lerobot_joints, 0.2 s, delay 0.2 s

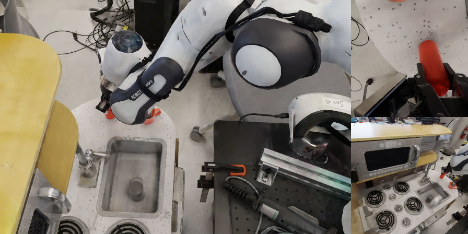R joints -32 67 5 -82 -6 169 -6, 676 -345 73, 29 -10 -95, 32 95 0, 32. Camera 414 239 946, 5 -54 -84, -100 -9 0
{"j1.pos": -32.0, "j2.pos": 66.9, "j3.pos": 4.5, "j4.pos": -82.5, "j5.pos": -6.3, "j6.pos": 168.6, "j7.pos": -6.1, "grip.pos": 36}

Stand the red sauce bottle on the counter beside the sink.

{"j1.pos": -32.7, "j2.pos": 70.5, "j3.pos": 4.9, "j4.pos": -77.3, "j5.pos": -6.2, "j6.pos": 166.7, "j7.pos": -7.0, "grip.pos": 1}
